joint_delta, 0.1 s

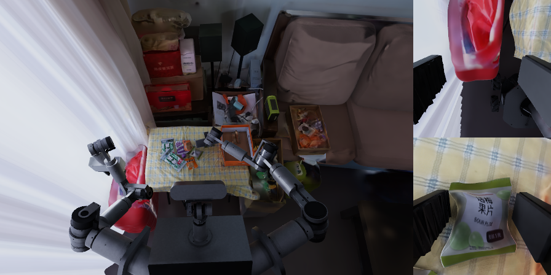R joints 10 85 36 -36 24 65 45, 598 -51 21, 51 -1 -86, 16 -98 11, 62. L joints 0 93 -116 -106 41 148 25, 354 443 148, 2 0 -100, -2 -100 -1, 72. Camera -88 -15 1307, 48 -2 -88, -4 -100 0

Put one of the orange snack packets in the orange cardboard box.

R500500500500500500500505
